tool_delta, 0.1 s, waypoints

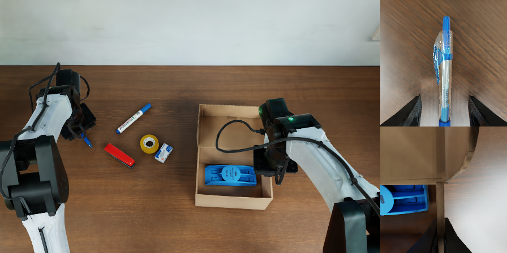R 219 780 305, 5 100 6, 100 -4 -7, 5. L -327 854 462, -16 97 17, 76 1 65, 44. Camera 868, 1 87 49, 100 -2 0

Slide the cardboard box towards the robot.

R507480503505502490495 L500500500499500501499
